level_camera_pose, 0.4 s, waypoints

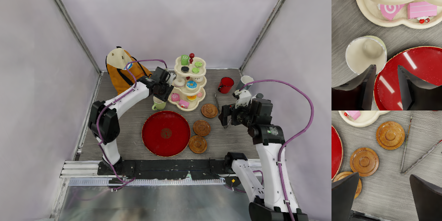R 296 633 334, -21 61 76, 96 0 26, 82. L -26 703 494, 33 82 46, 82 0 -58, 36. Camera 854, -2 87 50, 100 2 0
R574658334479561576596500526082 L493676374533582546582500442036

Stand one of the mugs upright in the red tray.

R574658334479561576596500526083 L494687375532582546582500443036
